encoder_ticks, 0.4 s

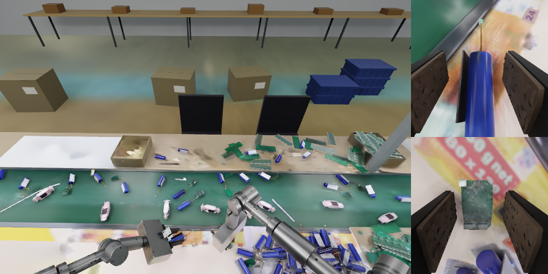R joints 123 -113 -106 -55 10 79 -8, 413 -98 12, 0 -1 -100, 70 -71 1, 37. L joints 83 100 -51 -70 -48 17 43, 434 113 24, 37 -67 -65, -88 -48 -1, 43. Torso joints 397. Base. Camera 83 0 890, 75 -1 -66, -1 -100 0
3453,764,844,1423,2159,2946,1957,37,2995,3188,1470,1248,1504,2240,2534,43,397,0,0,2048

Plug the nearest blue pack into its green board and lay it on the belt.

3453,764,845,1423,2160,2942,1955,23,2992,3188,1473,1254,1499,2236,2537,0,397,0,0,2048
